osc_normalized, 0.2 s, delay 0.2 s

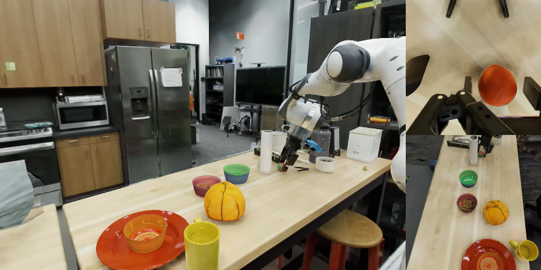R 597 -303 22, 24 30 -92, -77 63 0, 66. Camera -49 645 463, 78 -57 -24, -59 -81 -2

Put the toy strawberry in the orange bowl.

[0.000, 0.000, 0.000, 0.000, 0.000, 0.000, 0.40]
